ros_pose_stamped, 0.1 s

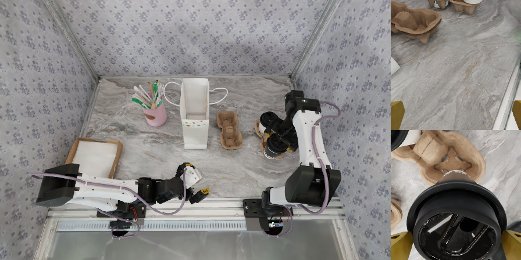R 226 -343 177, 3 -3 -100, -67 -74 0, 77. L 92 -20 116, 46 -74 -49, -86 -52 -1, 93. Camera -166 -11 952, 50 1 -87, 0 -100 -1
right_pose: {position: {x: 0.2258, y: -0.3430, z: 0.1767}, orientation: {x: 0.934, y: -0.357, z: 0.019, w: 0.007}}
right_gripper: {position: 0.0773}
left_pose: {position: {x: 0.0923, y: -0.0204, z: 0.1160}, orientation: {x: 0.751, y: -0.426, z: 0.442, w: 0.244}}
left_gripper: {position: 0.0926}

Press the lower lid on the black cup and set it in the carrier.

right_pose: {position: {x: 0.2447, y: -0.3452, z: 0.1875}, orientation: {x: 0.935, y: -0.350, z: 0.057, w: -0.011}}
right_gripper: {position: 0.0724}
left_pose: {position: {x: 0.0924, y: -0.0204, z: 0.1158}, orientation: {x: 0.751, y: -0.426, z: 0.442, w: 0.244}}
left_gripper: {position: 0.0928}
